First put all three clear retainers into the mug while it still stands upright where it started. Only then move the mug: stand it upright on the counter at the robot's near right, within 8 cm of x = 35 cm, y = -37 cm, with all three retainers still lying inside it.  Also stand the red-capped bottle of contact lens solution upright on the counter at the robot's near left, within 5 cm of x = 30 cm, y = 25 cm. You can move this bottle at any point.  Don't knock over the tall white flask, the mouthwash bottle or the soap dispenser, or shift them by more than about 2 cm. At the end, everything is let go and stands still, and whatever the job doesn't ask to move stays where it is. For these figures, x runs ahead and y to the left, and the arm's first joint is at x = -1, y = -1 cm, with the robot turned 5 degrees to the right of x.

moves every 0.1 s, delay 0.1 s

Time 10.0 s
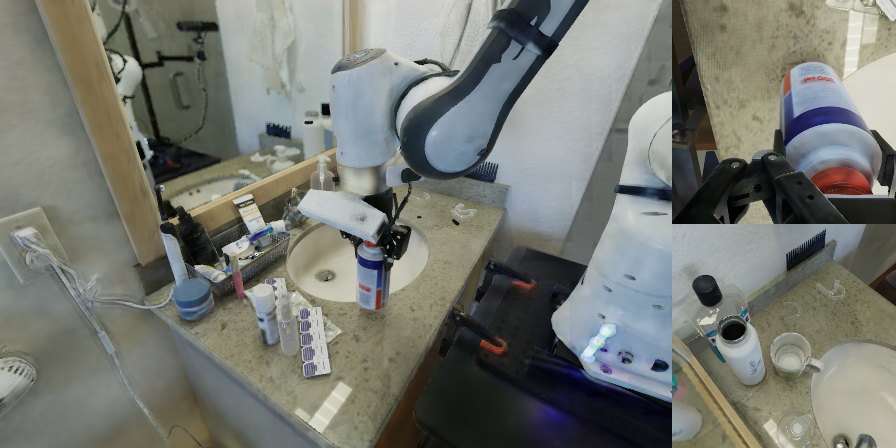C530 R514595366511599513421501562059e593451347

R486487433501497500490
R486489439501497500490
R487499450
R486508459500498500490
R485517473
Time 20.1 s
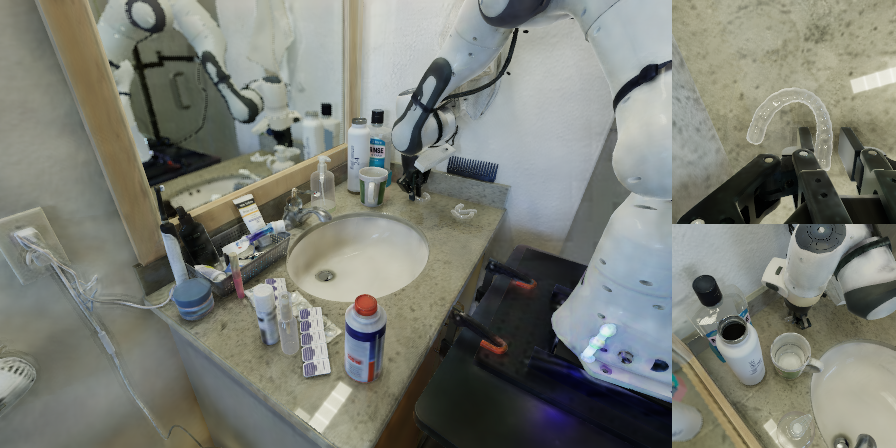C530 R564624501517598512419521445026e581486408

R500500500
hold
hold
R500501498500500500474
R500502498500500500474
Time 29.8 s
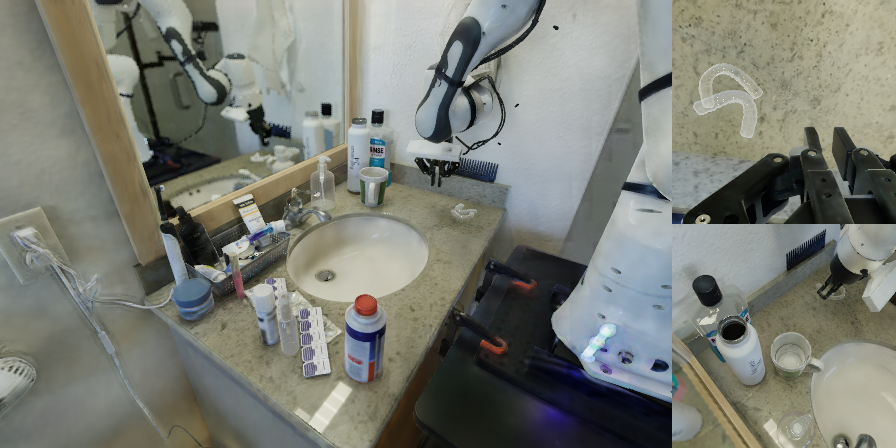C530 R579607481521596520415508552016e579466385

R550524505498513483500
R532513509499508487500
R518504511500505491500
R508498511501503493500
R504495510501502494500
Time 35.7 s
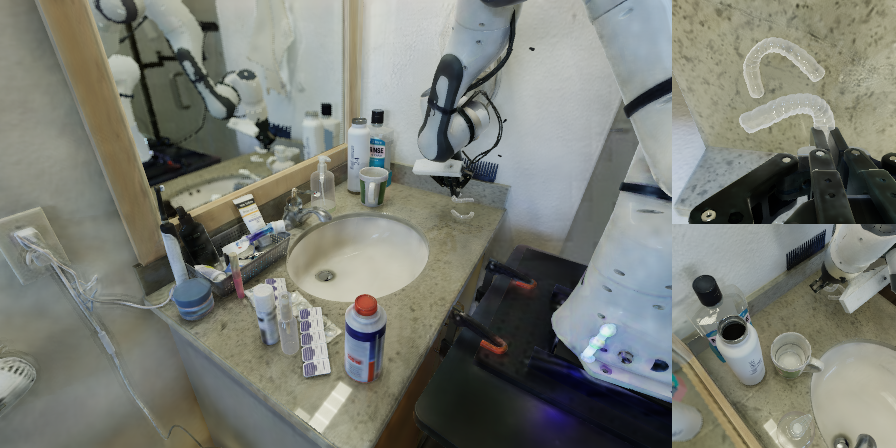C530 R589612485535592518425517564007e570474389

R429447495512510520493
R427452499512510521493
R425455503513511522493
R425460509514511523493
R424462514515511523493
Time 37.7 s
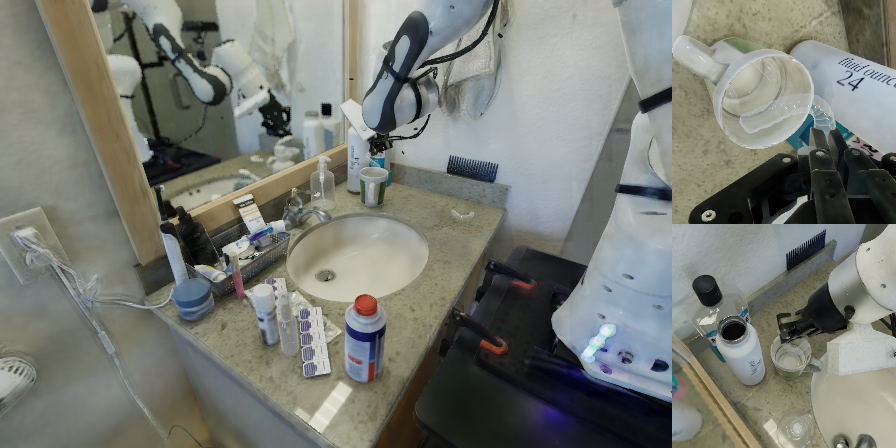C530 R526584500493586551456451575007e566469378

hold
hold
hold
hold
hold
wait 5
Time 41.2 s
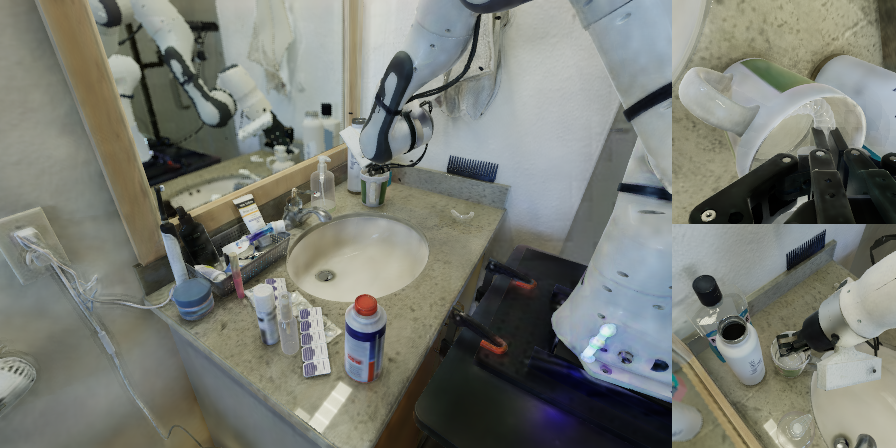C530 R525602500492586551455451575007e561479386

R500499499500500500510
R500499499
R502490495
R504481492
R508465485
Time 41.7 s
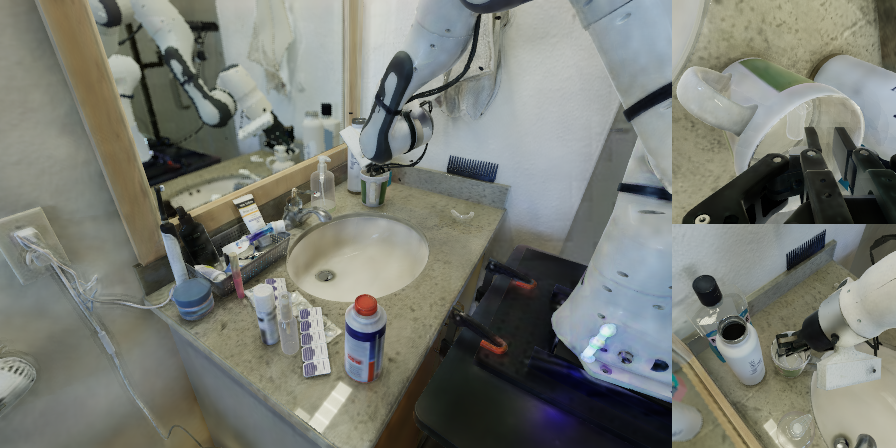C530 R525601500492585552455451575017e562477384

R512450476499499499500
R526459464496491494500
R539474453492483489500
R550494449490477486500
R557506450489474484500
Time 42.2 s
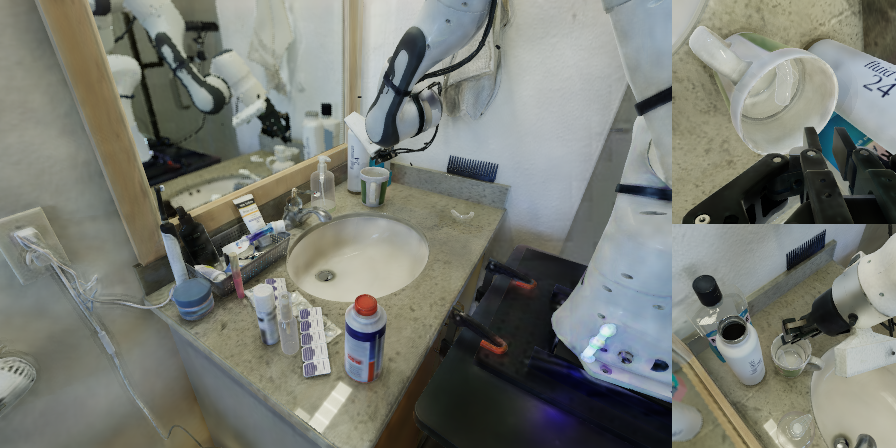C530 R532590495493586551443455568017e567470380

R557512453489473483500
R554514455489472483500
R550515457489471483500
R548515459489471484500
R549515461489471484500
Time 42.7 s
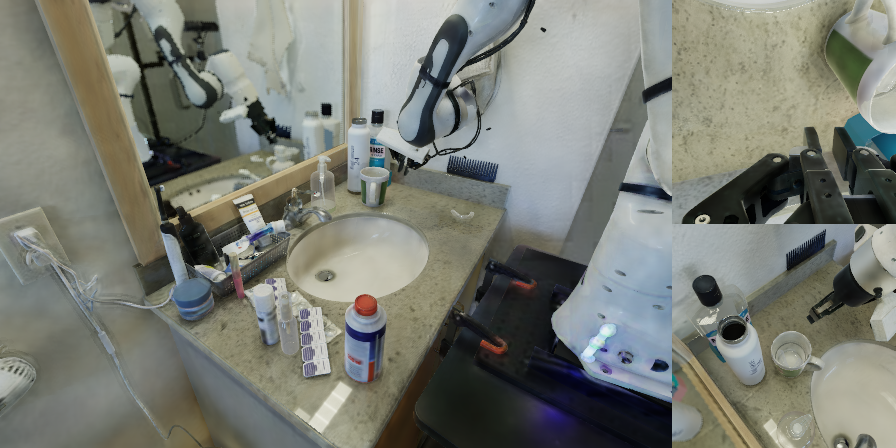C530 R552597485498592540415477548017e578464380

R549515463490471483500
R550516466490471483500
R549517467490471483500
R549519470490471483500
R549519472490471483500
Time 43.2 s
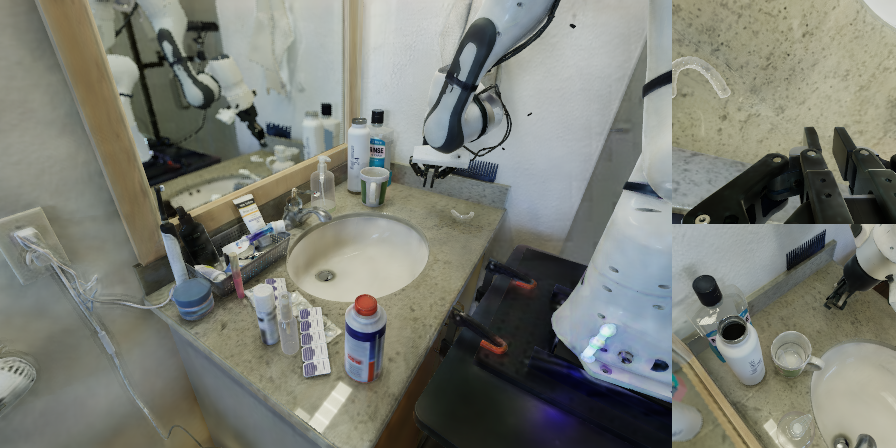C530 R568604478505595532402498520017e584462383

R546519475491473484500
R544519479491475485500
R538518483493479487500
R533517486494482488500
R522512489496488492500
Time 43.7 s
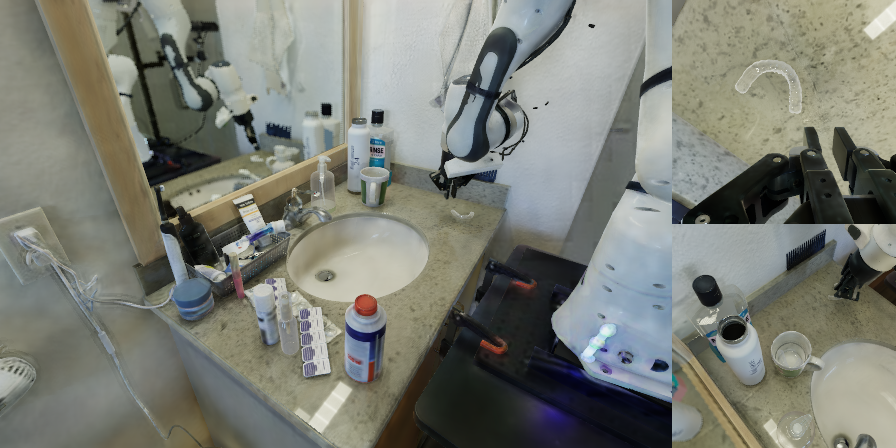C530 R584610473512596526402516489017e588463385

R513507491497493495500
R506503492498496497500
R504501493499498498500
R504500494
R504500494
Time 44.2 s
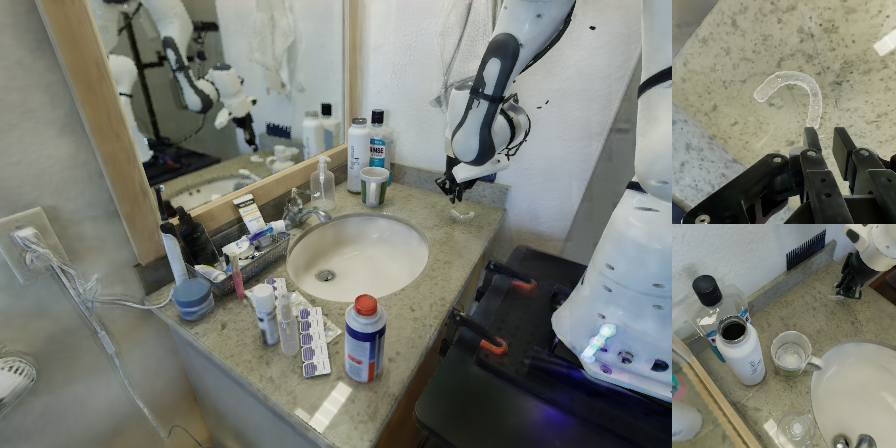C530 R587613472515596525404520481017e587464387

R503500494
R502500494
R500500495
R499499497
R498498498
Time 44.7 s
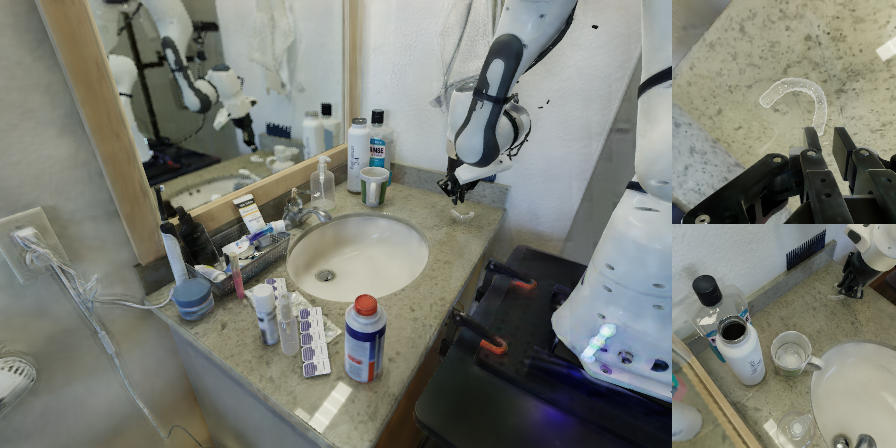C530 R588613470516596524404521480017e587464387

R499498499
R499498499
R500498499
hold
hold
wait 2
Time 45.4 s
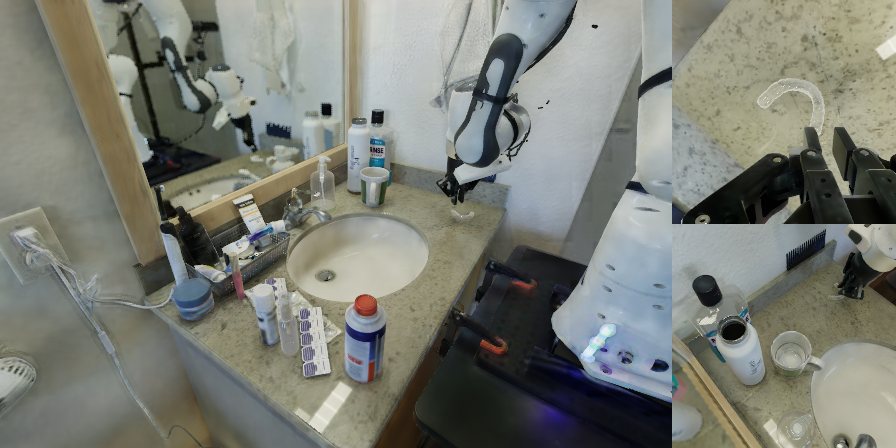C530 R588613470516596524404521481017e587464386

hold
hold
hold
hold
R501509502500500500510
R503518504500501500510
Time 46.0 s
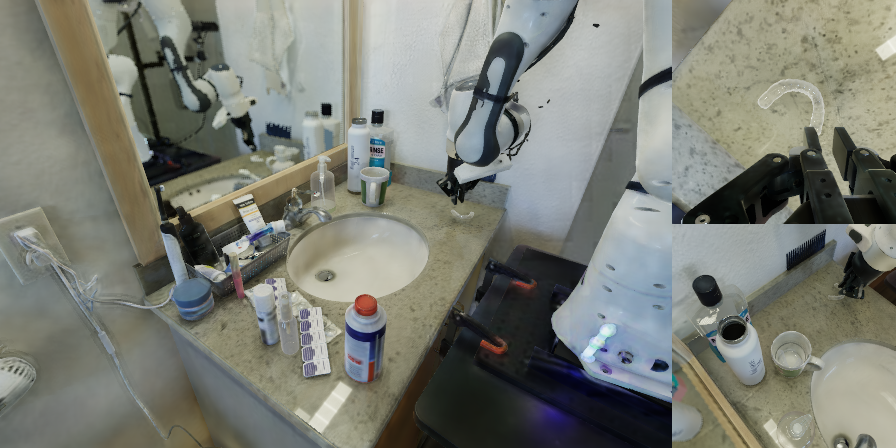C530 R588613470516596524404521481019e587464386

R503525505500502500508
R504530507
R502531510
R501530513
R499526514
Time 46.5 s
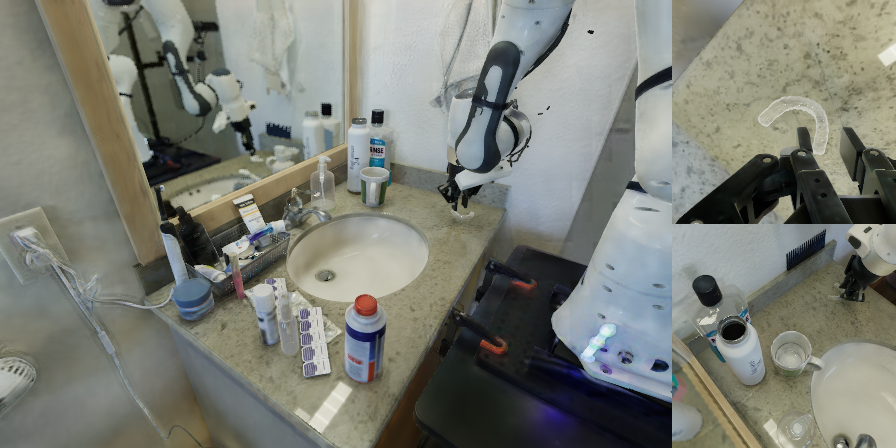C530 R590618469517596522404522481028e585466389

R498522514
R497517513
R497514512
R497511511
R497510510
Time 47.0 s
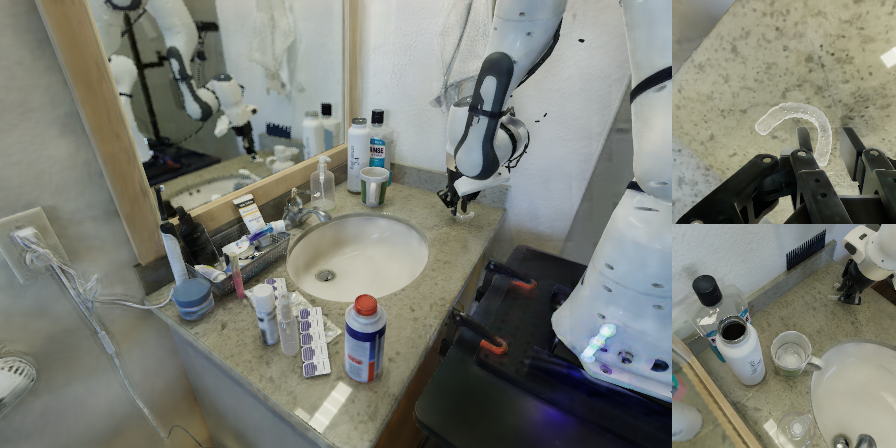C530 R590621469518596523404522481028e584469392

R497510510
R497510510
R498510509
R499508506
R500505504
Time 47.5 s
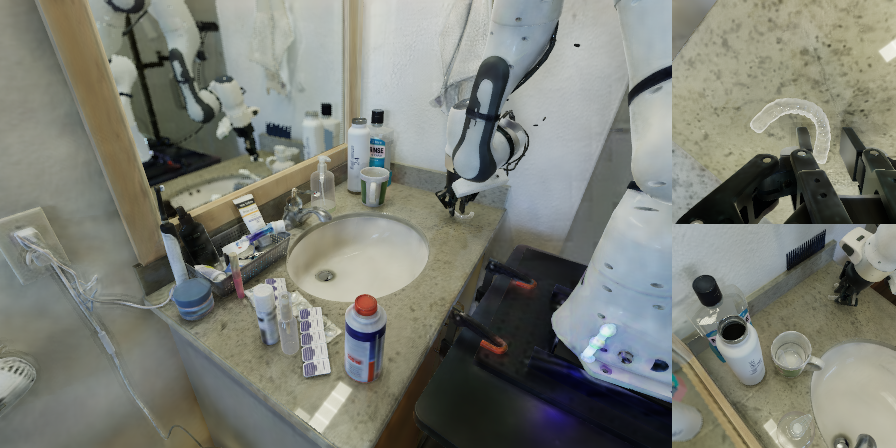C530 R589623471517596524404521483028e583470394

hold
hold
R501501498
R501501498
R501501498
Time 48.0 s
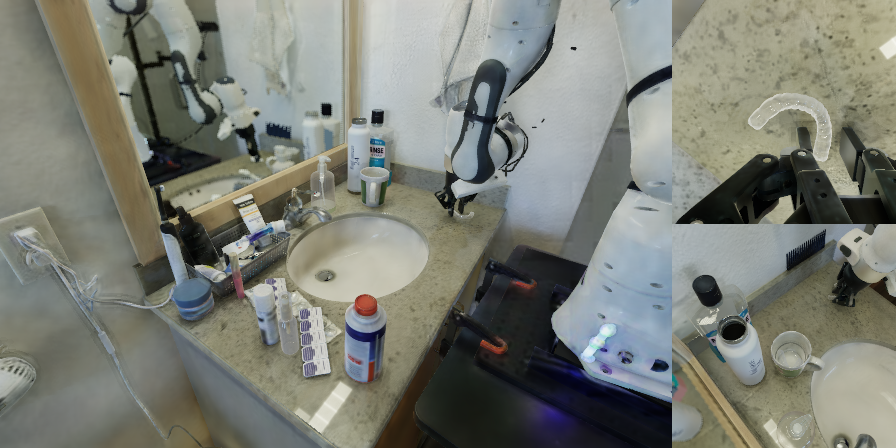C530 R589624473516596524404521483027e583472395

R501501498
R501501498
R501501498
R501501498
R501501498
R501501498499500500473
R501501498499500500473
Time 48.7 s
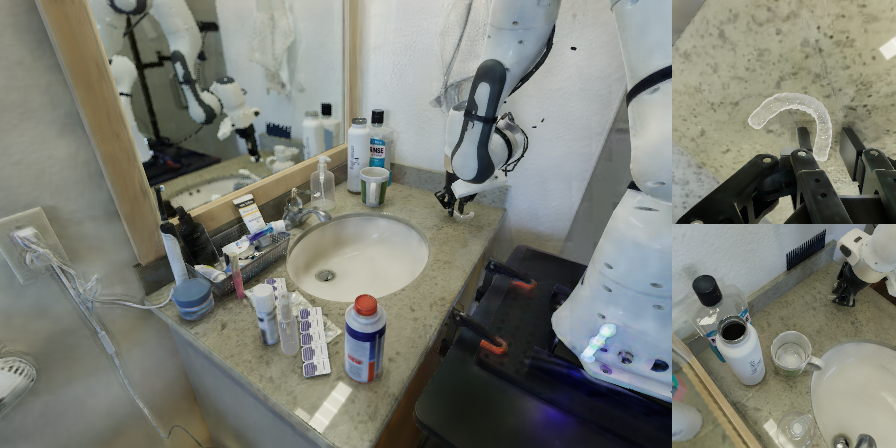C530 R589624473516596524404521482026e583472395

R501501498499500500475
R503500498500500499486
R502499499500500499492
R502499499500500499492
R502499499500500499492
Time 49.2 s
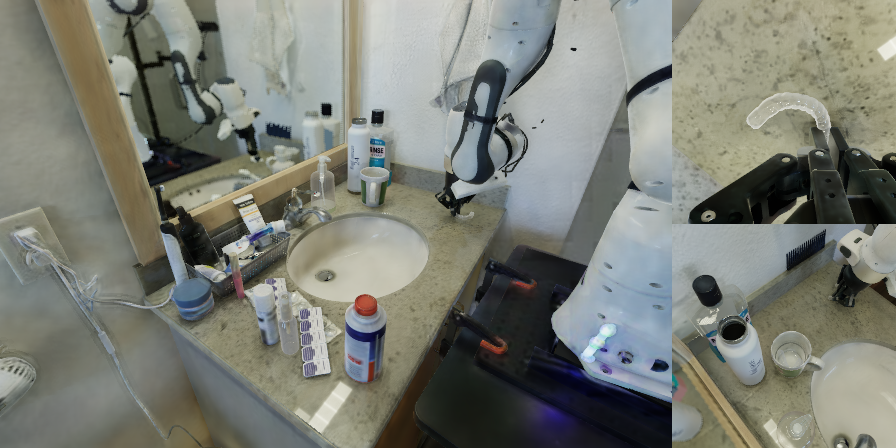C530 R589624472516596524404520482008e583472395

R502499499
R502499499
R501499498
hold
R499499498
R499499499
R499499499
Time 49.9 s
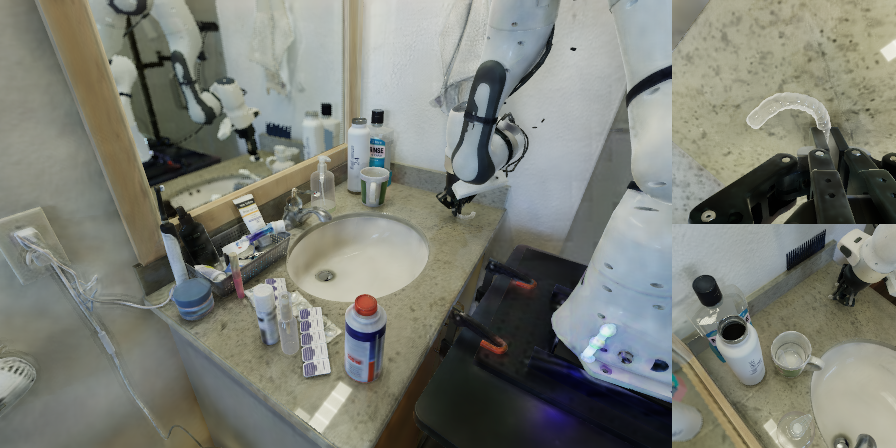C530 R590624472517596524404521482008e583471394

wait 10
R498490498
R497481496
R490464497500502502492
R483449500501502503492
R465439509503506508492
R450436516505508511492
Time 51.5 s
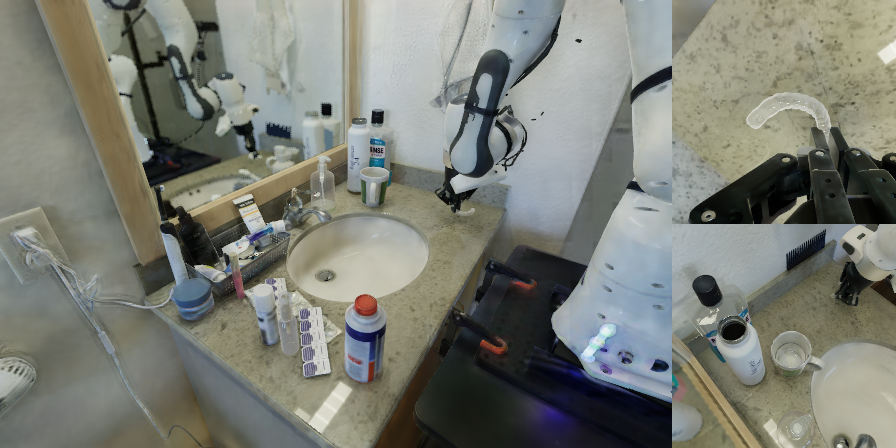C530 R586616472516596523404520483008e585467389

R438440521505511515492
R432444525505512516492
R429449530506513516492
R429453534506513516492
R429458538506513516492
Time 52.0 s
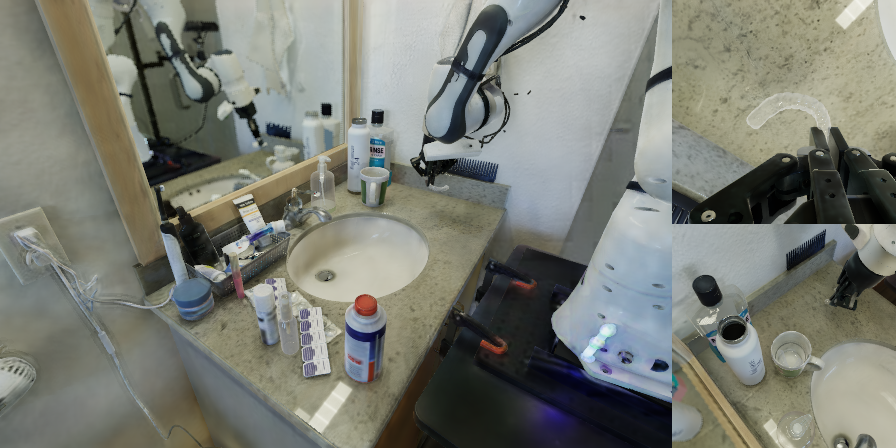C530 R561598478502596528400503496008e589460381

R428462540505513516492
R430468541505513515492
R432475542505512514492
R439485542505511512492
R445494541504510510492
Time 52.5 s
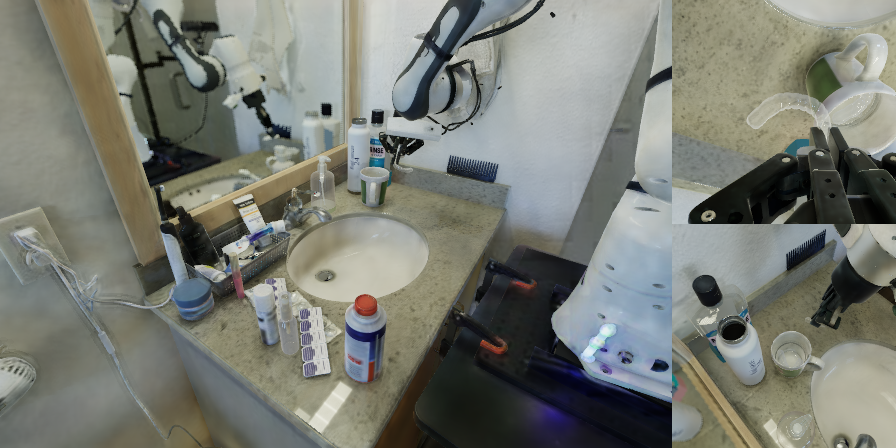C530 R537586487489593534402485509008e585461381

R454500538503508508492
R461503536503507507492
R474502530503505505492
R484500525503504504492
R490498520503503503492
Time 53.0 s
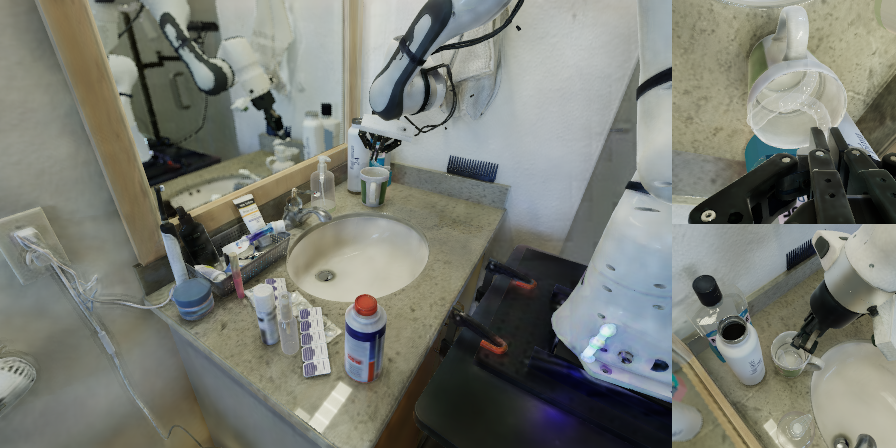C530 R525587493485592536403479515008e580466385

R493495517503502503492
R494494516503502503492
R494494515503502503492
R495496513502501502492
R497499510
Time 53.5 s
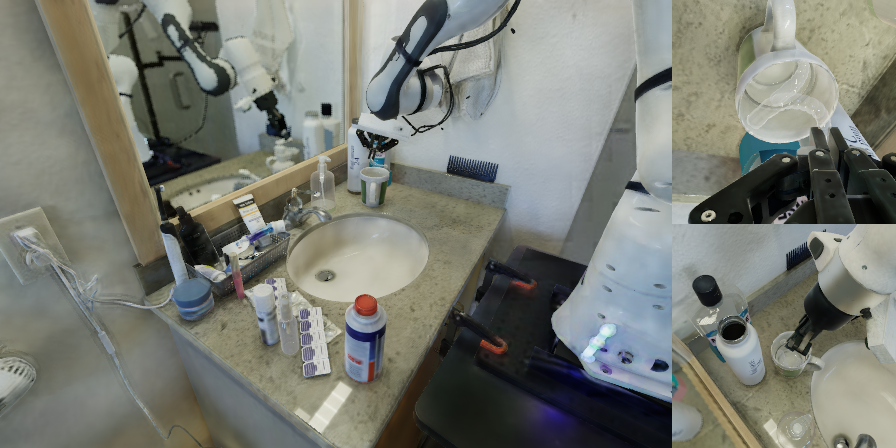C530 R523586496484591537404477516008e579467386

R499501507
R501501504
R502501501
hold
R501499498
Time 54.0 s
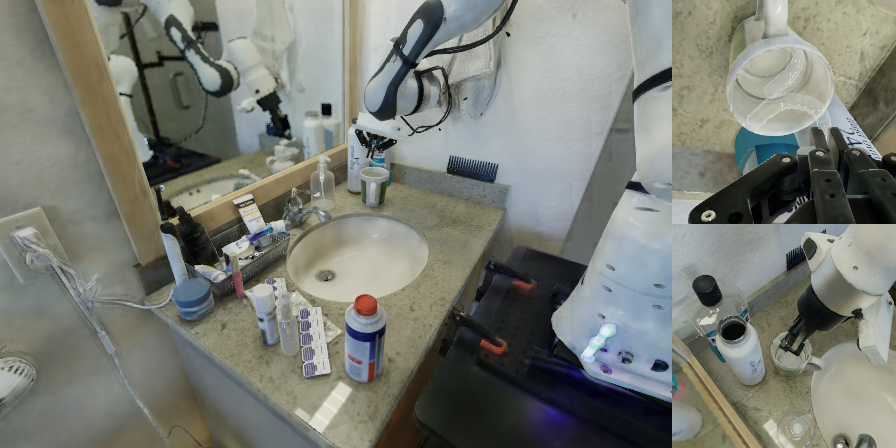C530 R523587498484591538404476517008e578468387

R500498498
R500498498
R500498498
R500498498
R500498498
R500498498
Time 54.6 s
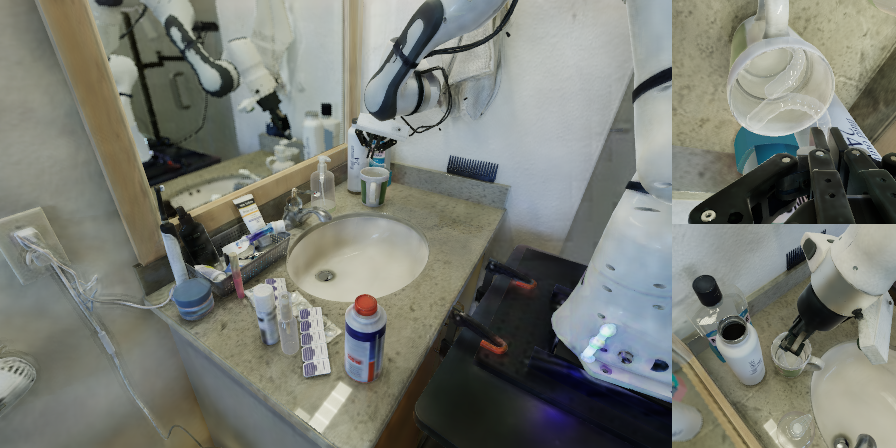C530 R523587498484591538404476516008e578469388

R501498498
R500507498
R500515498
R500526498
R501536499
R501542500
R501545500
R501540501
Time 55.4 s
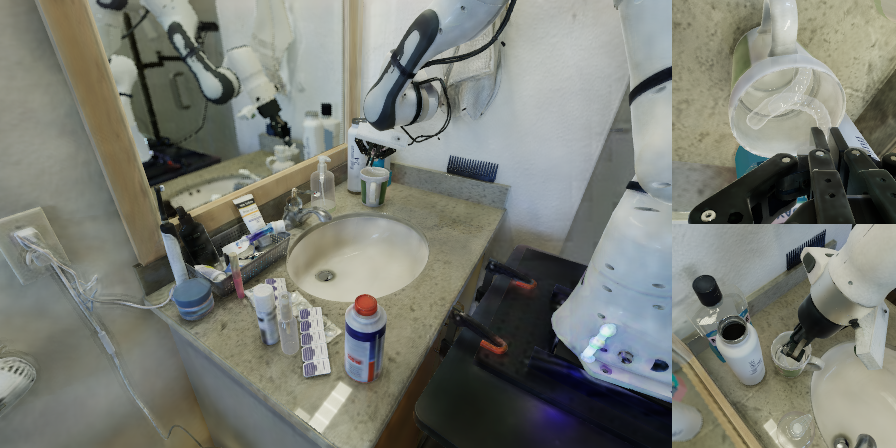C530 R523594497484591537404476516008e576471390

R500534501
R499523502
R499514503
R499508504
R499505504
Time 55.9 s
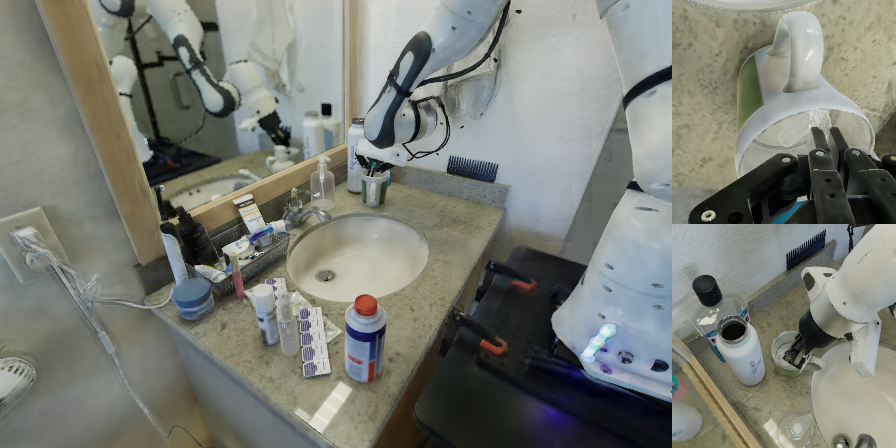C530 R523603496484591537404476516008e574475394

R499504504
R499505504
R498505503
R499505503
R499503502
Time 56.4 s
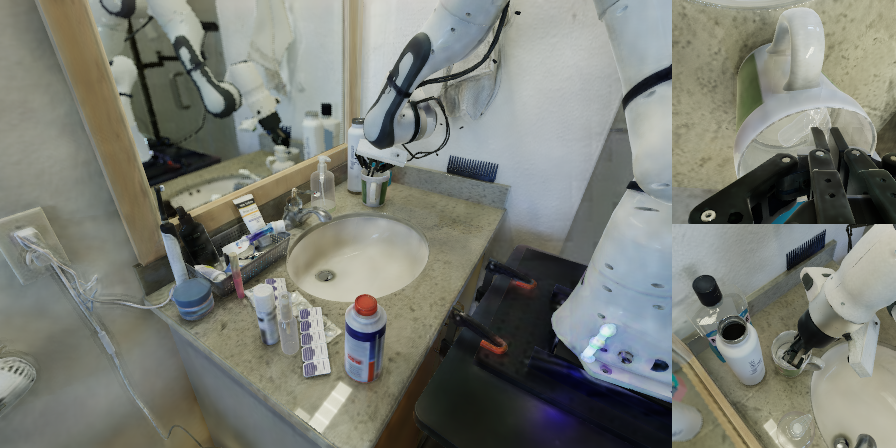C530 R523604497484591538404476516008e574476394

hold
hold
hold
hold
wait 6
R501499499500500500514
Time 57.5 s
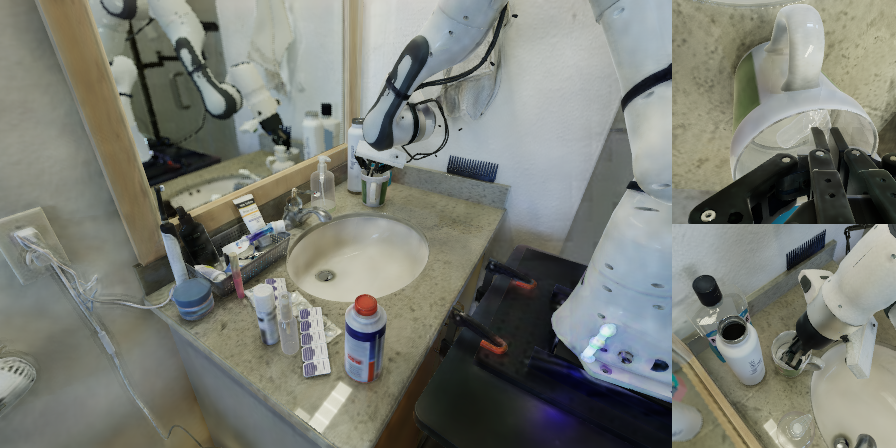C530 R523604498484591538404476516008e573477395

R501499499500500500509
R501498499500500500509
R501498499
R503489496
R506480494
